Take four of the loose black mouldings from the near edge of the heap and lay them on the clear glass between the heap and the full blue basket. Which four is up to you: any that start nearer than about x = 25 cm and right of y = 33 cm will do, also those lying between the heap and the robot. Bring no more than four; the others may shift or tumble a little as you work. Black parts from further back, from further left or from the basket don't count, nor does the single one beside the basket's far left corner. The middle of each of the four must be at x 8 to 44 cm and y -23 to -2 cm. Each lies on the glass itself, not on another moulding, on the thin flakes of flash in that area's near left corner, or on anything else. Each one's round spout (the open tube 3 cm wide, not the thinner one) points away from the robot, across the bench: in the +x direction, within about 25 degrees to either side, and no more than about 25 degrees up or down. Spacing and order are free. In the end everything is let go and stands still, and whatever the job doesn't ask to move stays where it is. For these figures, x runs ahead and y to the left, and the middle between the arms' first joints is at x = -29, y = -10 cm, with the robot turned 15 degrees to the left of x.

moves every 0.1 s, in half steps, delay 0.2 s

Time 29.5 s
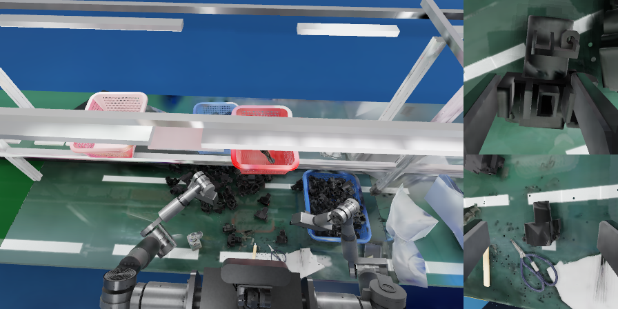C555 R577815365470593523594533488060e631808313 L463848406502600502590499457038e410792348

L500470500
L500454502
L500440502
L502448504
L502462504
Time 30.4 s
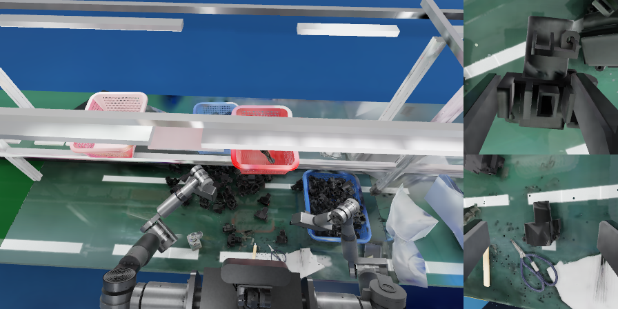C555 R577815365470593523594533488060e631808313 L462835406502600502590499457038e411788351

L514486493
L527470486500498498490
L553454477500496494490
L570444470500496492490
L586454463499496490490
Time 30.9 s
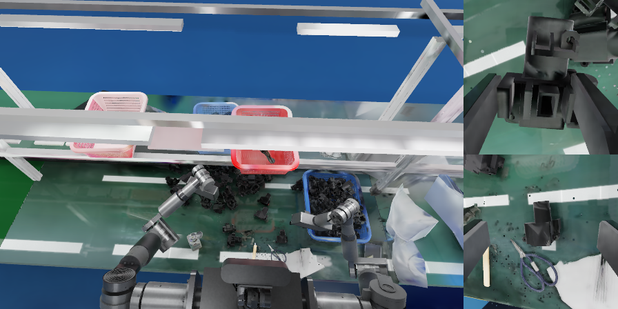C555 R577815365470593523594533488060e631808313 L466831404503600502591498459038e414787352

L594470457499496490490
L605486450499496490490
L615496443499494490490
L619500439499494490490e555502487
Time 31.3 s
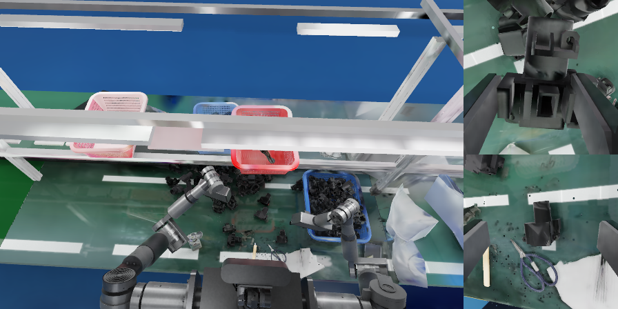C555 R577815365470593523594533488060e631808313 L484822396509600502593492463038e425787351

L619500439497494490490e550494491
L611500444497496490490
L613500443499496490490
L603514446500494492490
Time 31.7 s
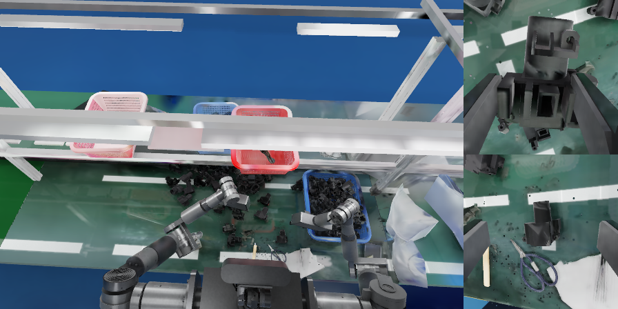C555 R577815365470593523594533488060e631808313 L509822384517599502594485469038e438788348

L593528451498496492490e535502484
L574552458496496492490e515510483
L556568469498496492490
L539580476498496494490
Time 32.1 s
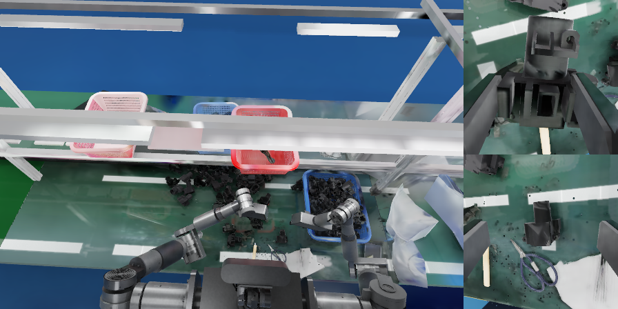C555 R577815365470593523594533488060e631808313 L530827374523597502594478473038e448789343

L525584483498496496490
L509566489
L500546492
L498522498500500500522
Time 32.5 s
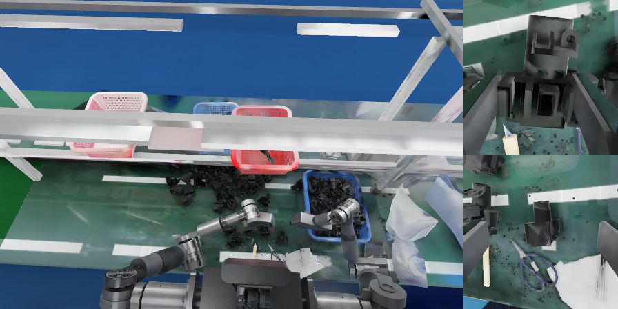C555 R577815365470593523594533488060e631808313 L539842369528596501593473476038e449795337

L498506498500500500522
L500500500500500500508
hold
hold
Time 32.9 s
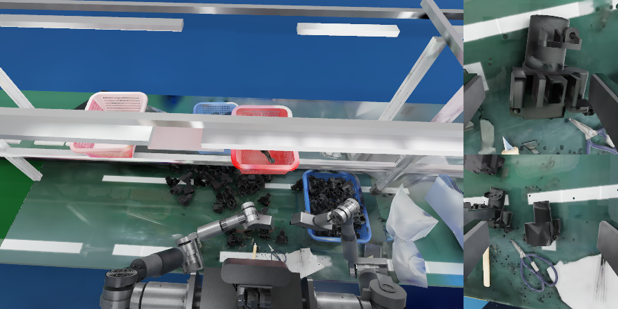C555 R577815365470593523594533488060e631808313 L539846369528596501593473476059e448796336

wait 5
L492482500
L484462501
L465444510502500502500
L447436517
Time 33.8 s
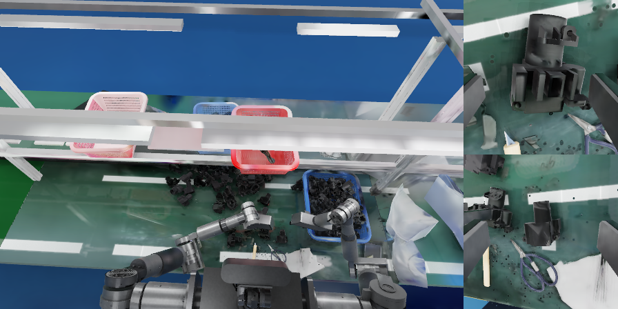C555 R577815365470593523594533488060e631808313 L538844369528596501593473476059e447796337

L424440528506498504500
L402446538508496506500
L392450542506496506500
L390452544506498506500
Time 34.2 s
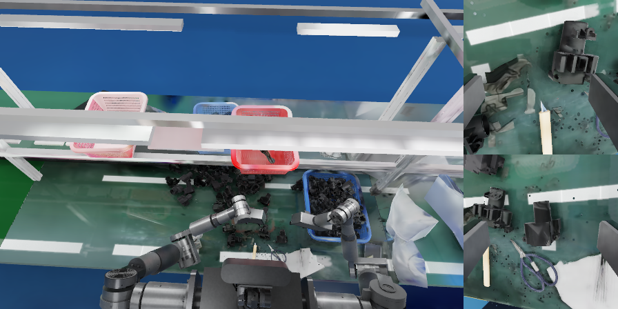C555 R577815365470593523594533488060e631808313 L524831372525597504594476476059e441795341

L400456542506498506500
L408460537506496506500
L433470528506498504500
L455480519
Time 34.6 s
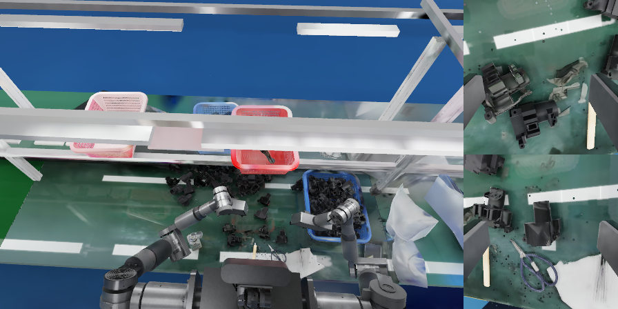C555 R577815365470593523594533488060e631808313 L502821380521597508595481477059e429793346

L476490509
L494498504
hold
hold
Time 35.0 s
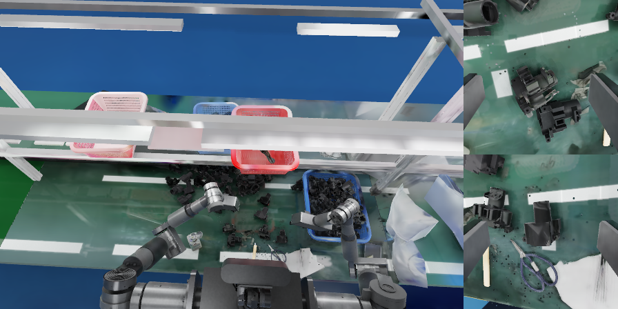C555 R577815365470593523594533488060e631808313 L494818384520597511596483477059e423792348

hold
hold
hold
hold
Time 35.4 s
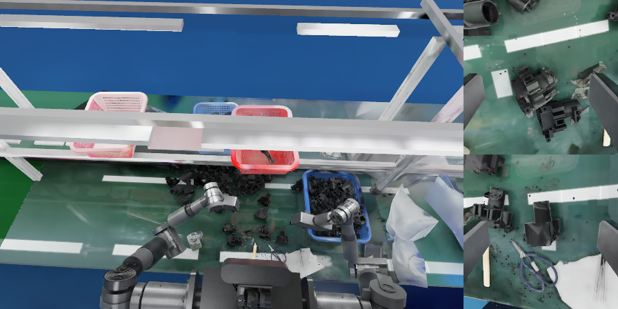C555 R577815365470593523594533488060e631808313 L494818384520597511596483477059e423792348

hold
hold
hold
hold
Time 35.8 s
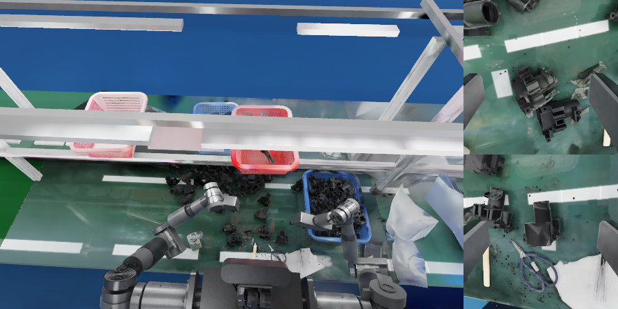C555 R577815365470593523594533488060e631808313 L494818384520597511596483477059e423792348

hold
hold
hold
hold
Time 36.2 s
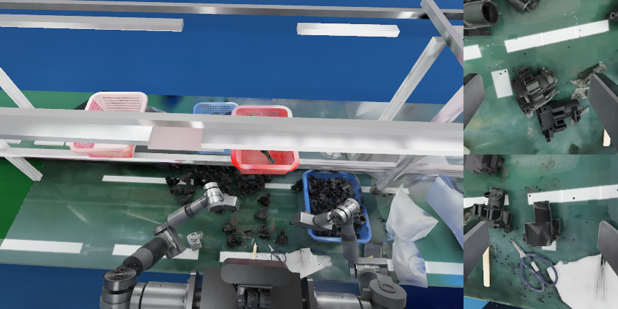C555 R577815365470593523594533488060e631808313 L494818384520597511596483477059e423792348

done
